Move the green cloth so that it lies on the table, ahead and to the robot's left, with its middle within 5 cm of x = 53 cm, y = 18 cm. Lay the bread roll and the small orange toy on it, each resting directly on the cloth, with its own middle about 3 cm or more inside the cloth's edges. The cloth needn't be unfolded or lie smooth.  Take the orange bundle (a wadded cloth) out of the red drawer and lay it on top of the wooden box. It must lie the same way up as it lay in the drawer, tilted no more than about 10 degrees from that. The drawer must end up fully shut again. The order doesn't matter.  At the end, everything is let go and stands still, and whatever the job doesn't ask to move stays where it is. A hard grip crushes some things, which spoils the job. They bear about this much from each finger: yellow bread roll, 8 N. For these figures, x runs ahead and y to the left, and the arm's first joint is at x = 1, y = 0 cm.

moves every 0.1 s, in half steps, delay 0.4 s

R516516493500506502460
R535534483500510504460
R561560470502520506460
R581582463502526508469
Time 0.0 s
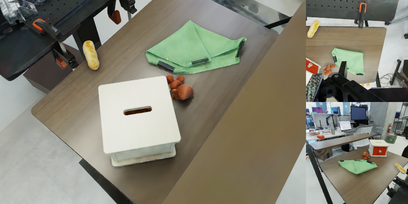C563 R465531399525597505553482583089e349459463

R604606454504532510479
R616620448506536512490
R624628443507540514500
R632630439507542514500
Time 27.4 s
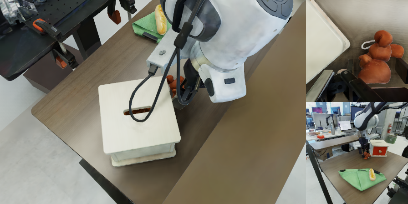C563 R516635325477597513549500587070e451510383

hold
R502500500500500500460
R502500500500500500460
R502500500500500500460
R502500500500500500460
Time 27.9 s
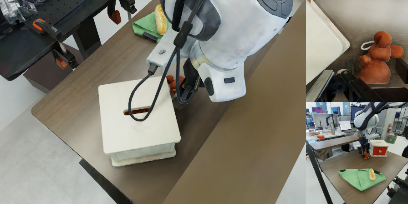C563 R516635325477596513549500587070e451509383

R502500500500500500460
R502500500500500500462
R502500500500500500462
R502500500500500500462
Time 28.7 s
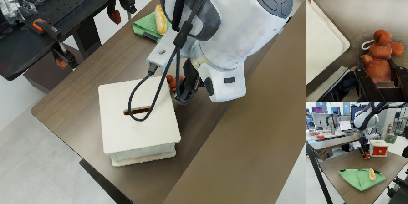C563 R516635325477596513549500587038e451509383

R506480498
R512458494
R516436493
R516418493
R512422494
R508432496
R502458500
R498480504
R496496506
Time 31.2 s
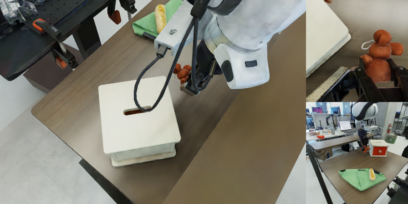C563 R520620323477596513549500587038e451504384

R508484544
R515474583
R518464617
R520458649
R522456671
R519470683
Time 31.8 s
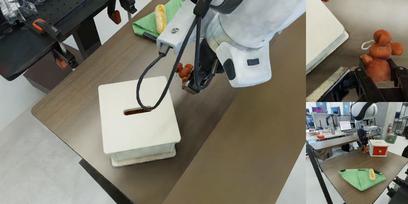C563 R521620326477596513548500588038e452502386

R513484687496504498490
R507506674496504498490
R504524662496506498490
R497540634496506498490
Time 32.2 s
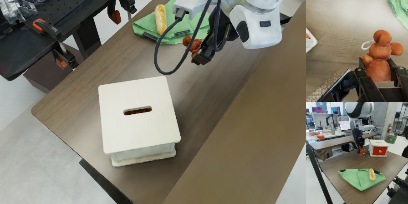C563 R529617348476596514547499588038e454495393

R492550612496506498490
R485552577496506496490
R484554553496506496490
R485550531498504496490
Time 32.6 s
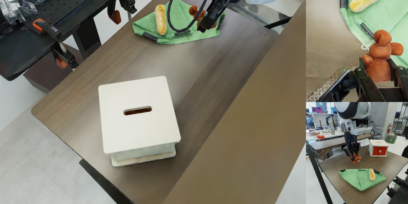C563 R533620373475596514547499588038e457489401

R485544519498504496490
R491530514498504496490
R496516510496504494490
R498506508496504494490
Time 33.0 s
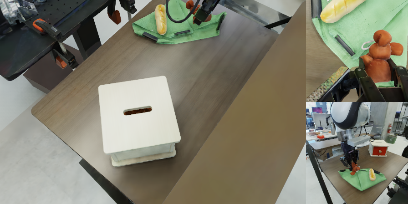C563 R532628383475596514547500588038e459490404

R498500506496504496490
R496498508496504496490
R496498508496504496490
R494498508
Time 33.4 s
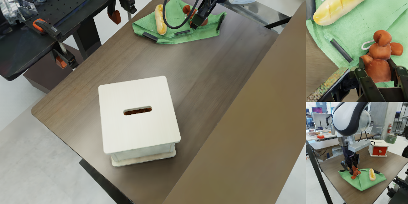C563 R531632384475596514548500588038e460492404

R492494508
R492492506
R494492504
R496494500
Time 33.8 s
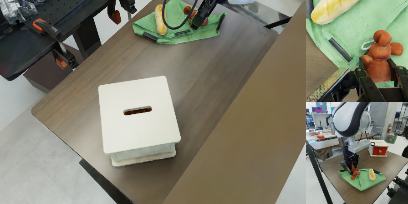C563 R531633384477596513549500587038e459492404

R500496498
R500498496
R502500496
R502502496
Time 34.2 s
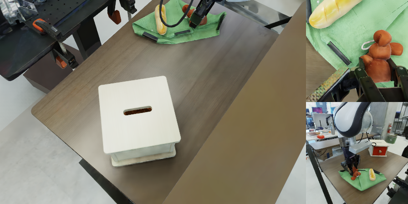C563 R530632385477597513550500587038e459490405

R502502496
R502502496
hold
hold
hold
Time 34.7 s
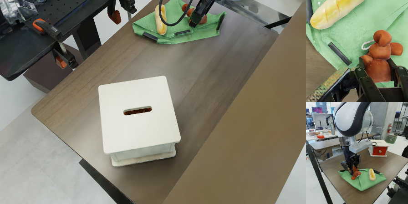C563 R530631385477597513549500587038e459490405

hold
R502502498500500500523
R502502498500500500523
R502502498500500500523
R502502498502500500515
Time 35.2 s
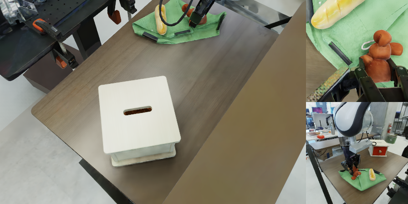C563 R530631385477597512549500587038e459490405

R502502498502500500506
hold
hold
hold
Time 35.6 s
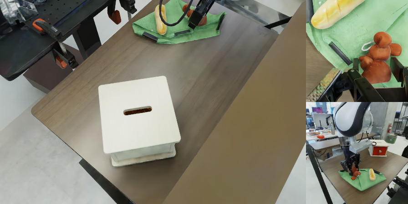C563 R530631385477597512549500587061e459490405

R500504502
R500504502
R500504504
hold
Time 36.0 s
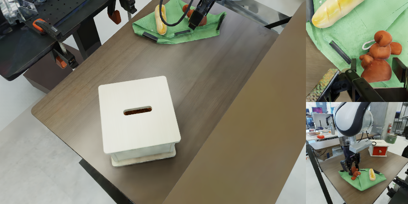C563 R530631384477597512549500587061e459490405

R504478498
R508454494
R503420478498504498500
R493392464494508498500
R458382436482524489500
R423384413471538481500
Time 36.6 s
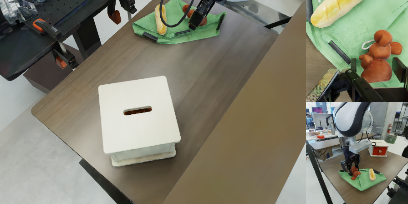C563 R531631384478597513549500587061e458489404

R386406398461550474500
R360428393455556470500
R348450394453558470500
R346464400453558468500
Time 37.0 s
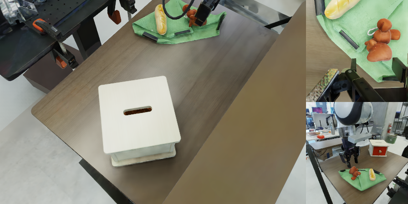C563 R533618375483598508556503583061e454482405

R353478408455558466500
R363488413457556464500
R379498423461552466500
R393504430465548469500
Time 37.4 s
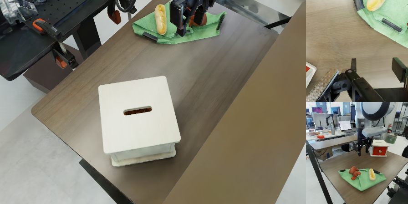C563 R516612353497599487578511562061e446470408

R416512441469542473500
R432518445473536475500
R450518454477528479500
R459514460481524483500
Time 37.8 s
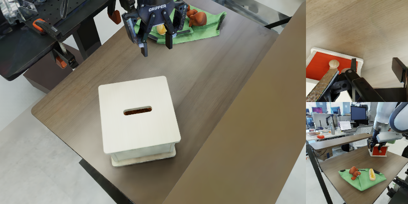C563 R497612337505594466593509537061e446468413

R473504475486516487500
R485494485490510490500
R494486494494506492500
R496482498494506492500
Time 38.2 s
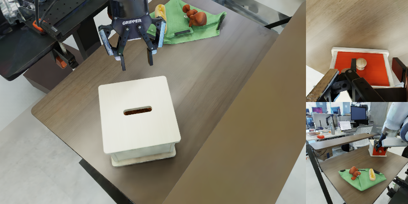C563 R488616330507589455597504522061e453474417

R498480498496504492500
R498480500496504494500
R494486502498504496500
R492492506
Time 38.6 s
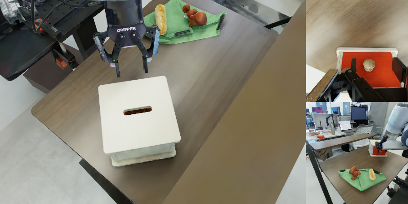C563 R486618328507588453598503519061e456477418

R494494508
R496496506
R498496504
R500496502
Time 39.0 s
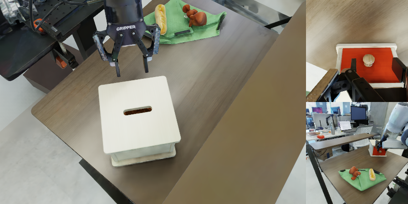C563 R487616327508587451598501518061e456477419

R502496502
R502496502
hold
hold
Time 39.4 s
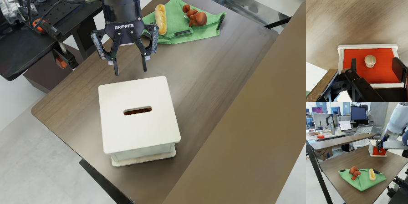C563 R486616328508587451599501517061e456477420

hold
hold
hold
hold
R500518488500498500482
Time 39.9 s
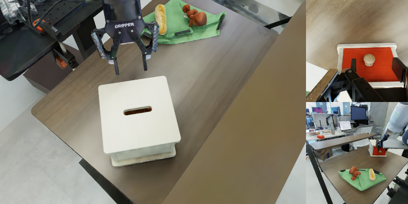C563 R486615328508587451599500517061e456476420

R503532476500498500482
R505546464500498500485
R510556452
R514556448
R516554453496494502500
